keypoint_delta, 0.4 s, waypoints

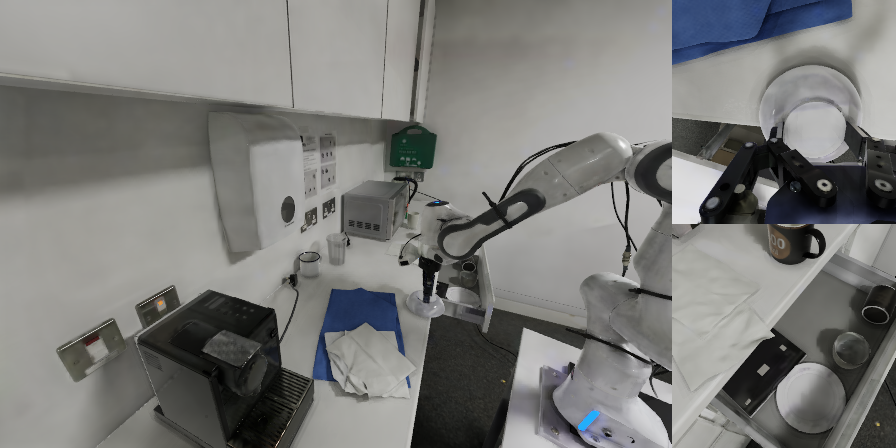R 319 560 742, 2 100 -1, 32 1 95, 67. Camera 606, 0 36 93, 100 0 0

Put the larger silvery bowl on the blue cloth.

R499504500492500486499499520
